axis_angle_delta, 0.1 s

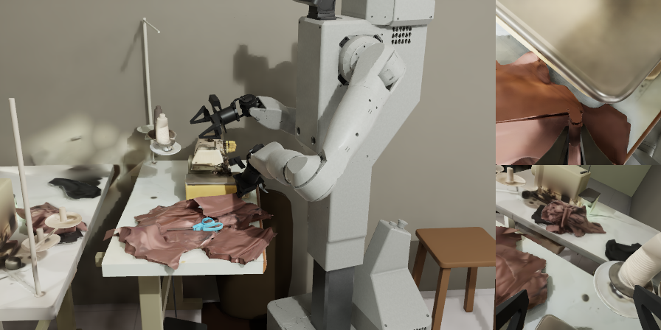R 447 -257 292, 94 -2 -33, 9 -94 33, 89. L 323 -147 59, 20 -49 -85, -93 -38 0, 10. Camera 971 1694 886, -32 -88 -34, -94 35 0

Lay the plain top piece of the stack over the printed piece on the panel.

right position: 0.1 0.0 0.2
left position: 0.0 0.0 0.8; rotation: 0.75 0.66 0.09 0.1; gripper: 0.0
